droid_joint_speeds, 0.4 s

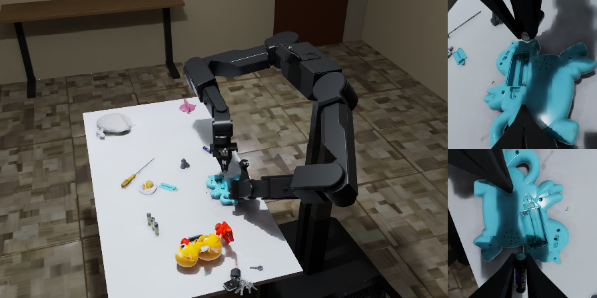R joints -75 14 102 -104 -78 -19 64, 351 61 74, 3 23 -97, 96 -28 -3, 13. L joints 54 -59 -91 104 29 -19 1, 356 148 38, 27 -79 -55, -94 -10 -32, 0. Camera 857 1492 1202, -27 -78 -56, -94 33 0

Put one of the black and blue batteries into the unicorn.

[-0.02, -0.11, -0.04, 0.28, 0.08, 0.58, -0.08, 1.00, 0.00, 0.00, 0.00, 0.00, 0.00, 0.00, 0.00, 1.00]
